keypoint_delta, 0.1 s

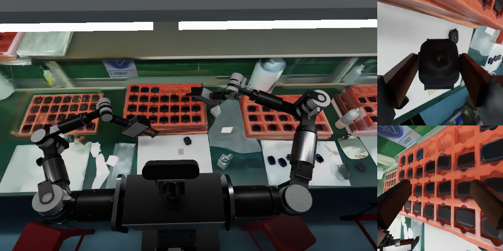R 26 1008 746, -59 66 46, 76 65 3, 62. L -196 1107 565, 64 76 9, 75 -64 17, 40. Camera 1271, 0 87 49, 100 -1 0

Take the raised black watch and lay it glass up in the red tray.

R511495464484468493456482489 L489474509498498500525483478
